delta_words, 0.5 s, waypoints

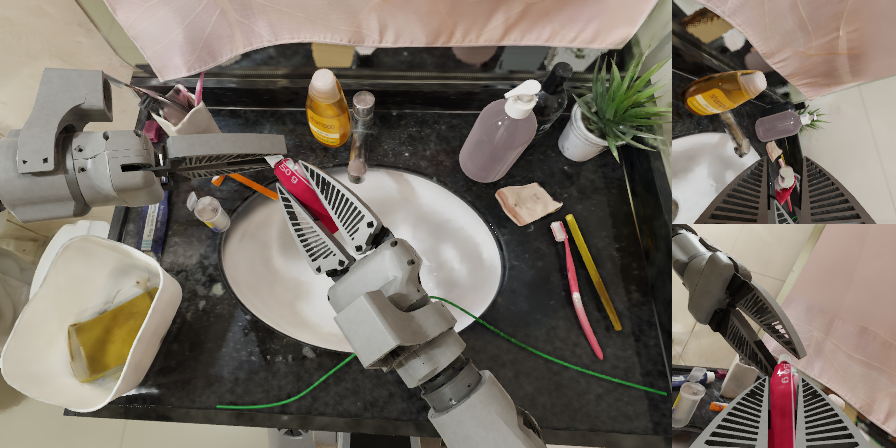R -57 400 189, -58 -3 81, 73 -46 50, 27. L -89 379 217, 93 28 24, 33 -93 -19, 33. Camera 550, -4 94 33, 100 4 0

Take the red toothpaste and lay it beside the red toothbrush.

R right 79 down 19 near 36 tipnear 6 cw 7 tipleft 2 close 4 L left 2 down 1 near 5 tipaway 9 cw 2 tipleft 5 open 14
